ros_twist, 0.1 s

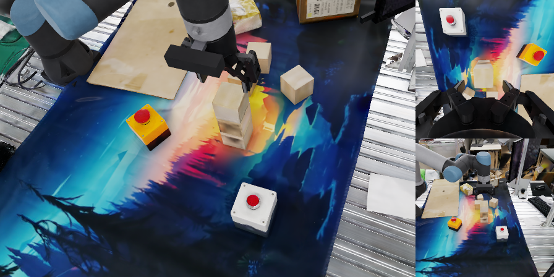R 585 -53 219, -1 6 -100, -100 -5 0, 85. Camera 853 -436 770, -37 39 -84, 88 45 -18

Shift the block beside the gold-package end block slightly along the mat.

twist: {linear: {x: 0.004, y: -0.002, z: 0.056}, angular: {x: -0.15, y: -0.03, z: -0.05}}
gripper: {position: 0.085}
